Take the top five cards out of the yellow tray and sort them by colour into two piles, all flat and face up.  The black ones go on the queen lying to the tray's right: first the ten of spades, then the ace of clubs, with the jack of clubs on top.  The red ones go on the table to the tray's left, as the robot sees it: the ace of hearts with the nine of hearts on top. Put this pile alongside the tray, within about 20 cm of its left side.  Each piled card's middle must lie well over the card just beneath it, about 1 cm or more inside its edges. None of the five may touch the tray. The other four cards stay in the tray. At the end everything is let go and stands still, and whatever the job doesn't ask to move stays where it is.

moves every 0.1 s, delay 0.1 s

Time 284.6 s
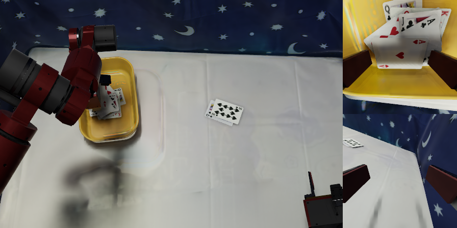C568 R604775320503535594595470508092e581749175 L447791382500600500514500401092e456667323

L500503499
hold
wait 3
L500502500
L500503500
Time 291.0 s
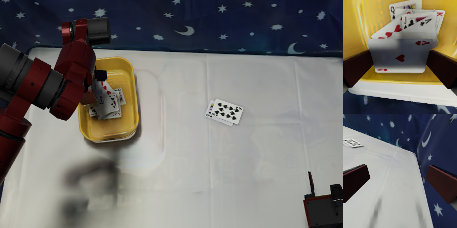C568 R604775320503535594595470508092e581749175 L445783383502600500516499401085e454662324

L500485501
L501496501
hold
hold
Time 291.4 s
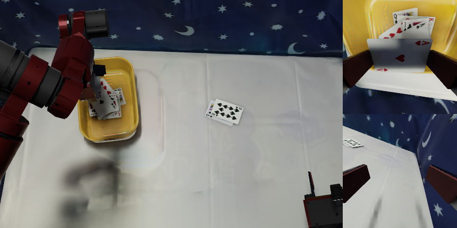C568 R604775320503535594595470508092e581749175 L445780383502600500516500401085e454657323

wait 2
L491497497
L482495495
L468493492501500500500
L455493488501501501500
L451501487501502501500
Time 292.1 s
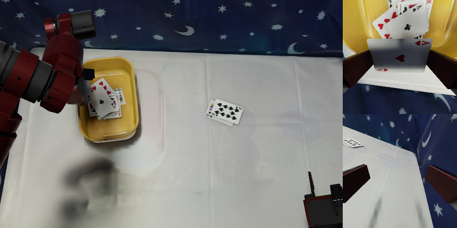C568 R604775320503535594595470508092e581749175 L433778379501600500513499401085e450653325

L451510487501502501500
L464524490
L475536493500501500500
L487538495
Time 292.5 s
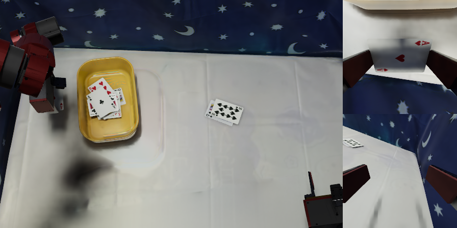C568 R604775320503535594595470508092e581749175 L416787375500600501510501401085e442654329

L496534497
L499522499
L500515499
L500507500500500500514
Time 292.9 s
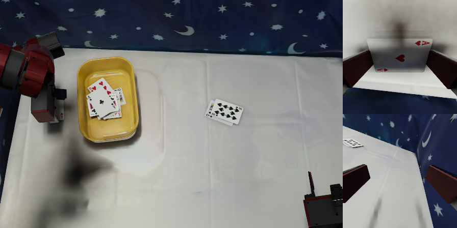C568 R604775320503535594595470508092e581749175 L416797375500600501510500400085e440661332

L500503500500500500507
hold
hold
hold
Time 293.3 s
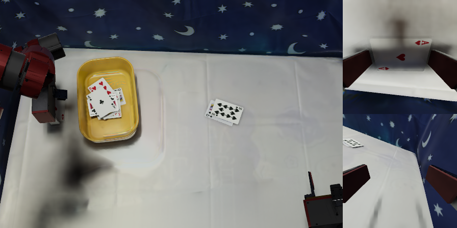C568 R604775320503535594595470508092e581749175 L416798375500600500510500400091e440662332

hold
L501490500
L502481500
L509468502500505500500
L515460502500511500500
L525463503500525500476
